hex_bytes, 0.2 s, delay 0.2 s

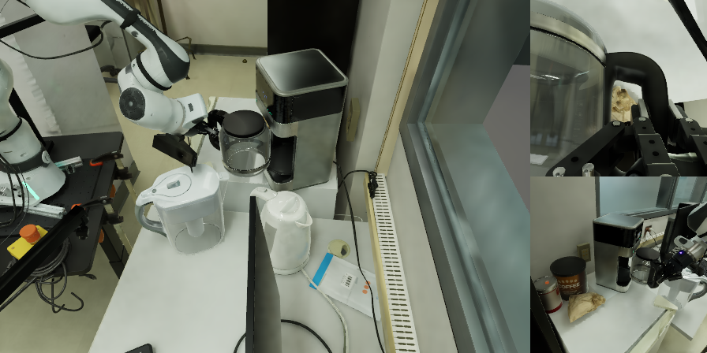R -162 686 880, 37 70 61, -85 -2 53, 20. Camera 967, 0 71 70, 100 0 0

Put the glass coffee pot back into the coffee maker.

7AD75A85D7B480A7BAFF4
